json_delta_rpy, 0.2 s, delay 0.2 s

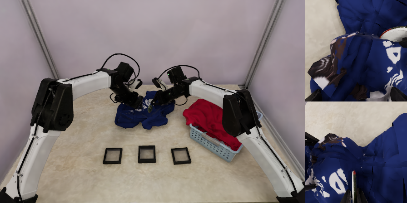R 523 7 59, 25 73 -64, 64 -62 -46, 7. L 502 108 67, 35 -31 -88, -55 -83 7, 82. Camera -174 15 648, 77 0 -64, 0 -100 0

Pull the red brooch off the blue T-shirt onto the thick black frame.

{"right": {"grip": 0.00}, "left": {"position": {"x": -0.3, "y": 0.3, "z": 0.4}, "grip": 0.89}}
